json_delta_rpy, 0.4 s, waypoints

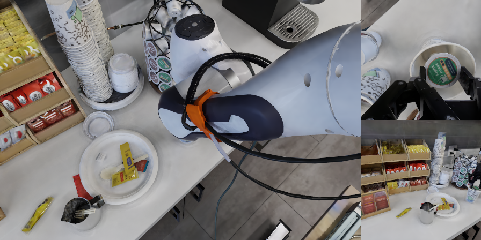R 548 -11 118, 0 -1 -100, 59 81 -1, 50. Camera 294 238 805, 35 -29 -89, -65 -76 0

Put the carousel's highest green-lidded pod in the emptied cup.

{"arm": {"position": {"x": 0.8, "y": 0.4, "z": 1.6}, "rotation": {"roll": 0.6, "pitch": 0.0, "yaw": 0.1}, "grip": 0.44}}
